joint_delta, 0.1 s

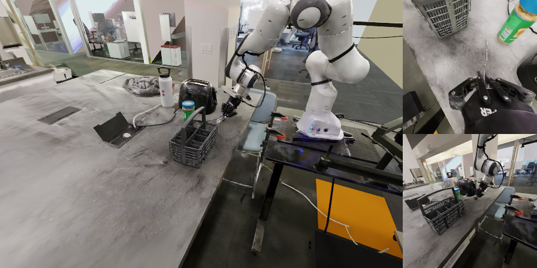R joints 52 33 -46 -142 114 135 33, 484 66 37, 38 43 -82, 79 -61 5, 11. Camera 200 1035 625, 33 -75 -57, -92 -40 -1

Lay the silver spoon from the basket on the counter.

R484518516501493475521490
